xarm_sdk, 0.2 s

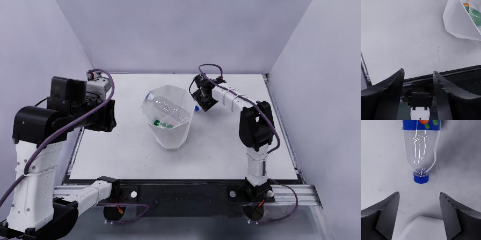R 448 -98 96, 46 -8 -88, -71 -63 -31, 63. L 192 261 344, 63 -13 -77, -21 -98 -1, 47. Camera -111 9 854, 51 0 -86, 0 -100 0
right.set_servo_cartesian([448.1, -97.9, 96.2, -160.5, -20.4, -55.7])
right.set_gripper_position(570)
left.set_servo_cartesian([191.9, 261.4, 343.9, -179.3, -39.7, -12.4])
left.set_gripper_position(427)

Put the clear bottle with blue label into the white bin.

right.set_servo_cartesian([451.1, -94.8, 88.4, -158.4, -21.1, -56.5])
right.set_gripper_position(576)
left.set_servo_cartesian([191.8, 261.4, 344.2, -179.3, -39.7, -12.4])
left.set_gripper_position(431)
